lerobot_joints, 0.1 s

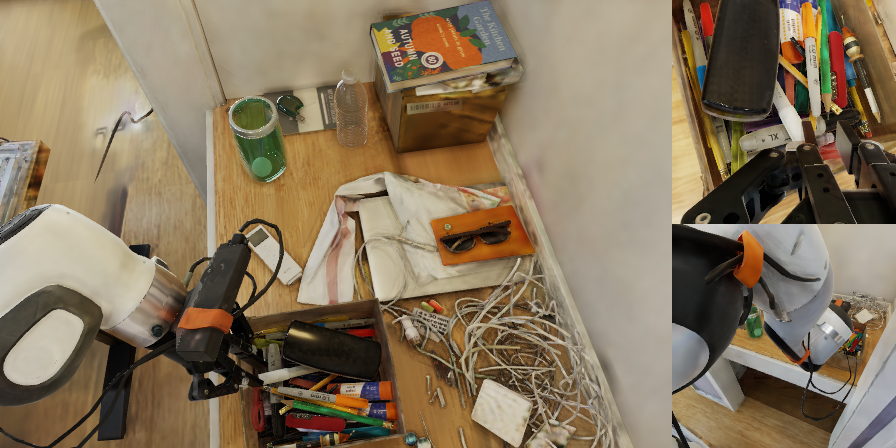R joints -57 28 27 -118 -99 171 -112, 613 -273 139, 53 -30 -79, -21 -95 22, 22. Camera 720 -371 769, 3 46 -89, 100 -7 0
{"j1.pos": -56.9, "j2.pos": 27.9, "j3.pos": 27.5, "j4.pos": -118.3, "j5.pos": -99.0, "j6.pos": 171.2, "j7.pos": -112.0, "grip.pos": 25}

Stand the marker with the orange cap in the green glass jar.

{"j1.pos": -56.5, "j2.pos": 29.7, "j3.pos": 27.3, "j4.pos": -116.6, "j5.pos": -99.1, "j6.pos": 170.7, "j7.pos": -112.4, "grip.pos": 25}
